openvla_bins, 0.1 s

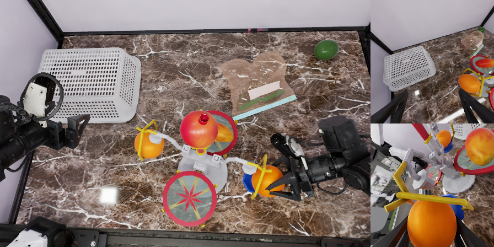R 199 137 681, -87 31 38, 24 -42 88, 65. L -265 -26 647, 35 -44 82, 92 32 -22, 93. Camera 850, -7 -41 -91

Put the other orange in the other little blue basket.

128 128 128 128 128 128 145 128 128 128 128 128 128 251
